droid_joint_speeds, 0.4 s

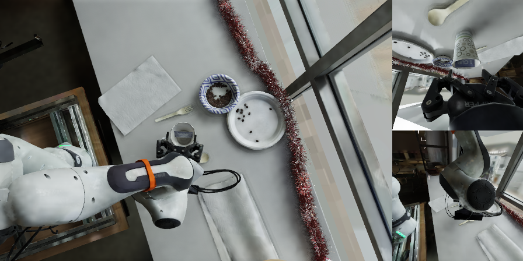R joints 44 -8 -72 -150 59 129 -137, 423 -43 138, 33 68 -66, -90 44 1, 88. Camera 439 -155 1255, 3 10 -99, 94 -34 0

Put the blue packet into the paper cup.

[-0.60, -0.34, 0.46, 0.01, -0.47, -0.16, 0.45, 0.00]
